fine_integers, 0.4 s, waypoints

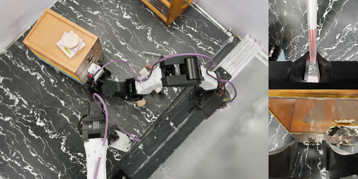R 393 32 46, 93 23 -30, 24 -97 1, 62. L 195 163 138, -6 -3 -100, -46 89 0, 14. Camera 46 119 1264, 14 -15 -98, -71 -70 0
39345,3221,4555,-24063,-3020,-17705,6220,19489,16253,13847,7216,-29908,229,1408

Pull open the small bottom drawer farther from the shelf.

39048,3101,4555,-24105,-2814,-17666,2410,19473,16174,13867,7198,-29945,232,56
